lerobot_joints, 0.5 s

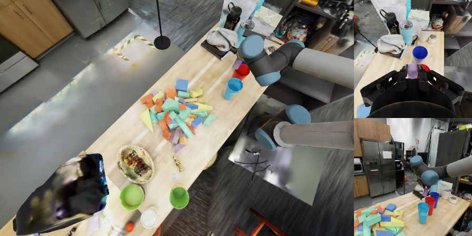R joints -206 -105 131 -135 -123 57, 365 -175 252, 1 -60 -80, -100 -2 1, 27. Camera 407 477 917, 14 -26 -95, -88 -47 0
{"j1.pos": -205.8, "j2.pos": -104.5, "j3.pos": 130.7, "j4.pos": -134.6, "j5.pos": -122.6, "j6.pos": 57.1, "grip.pos": 32}

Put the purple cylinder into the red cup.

{"j1.pos": -207.5, "j2.pos": -110.1, "j3.pos": 131.4, "j4.pos": -127.3, "j5.pos": -128.2, "j6.pos": 65.2, "grip.pos": 0}
